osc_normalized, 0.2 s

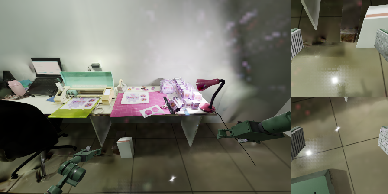R 433 -419 142, 46 -12 -88, -25 -97 0, 85. L 605 435 -214, 72 2 -69, 0 -100 -3, 85. Base. Head 0 32. Camera 105 2 594, 86 0 -51, 0 -100 -1

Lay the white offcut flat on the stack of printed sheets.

[0.000, 0.000, 0.000, 0.000, 0.000, 0.000, -1.00, 0.000, 0.000, 0.000, 0.000, 0.000, 0.000, -1.00, 0.004, -0.001, 0.006, 0.000, 0.000]
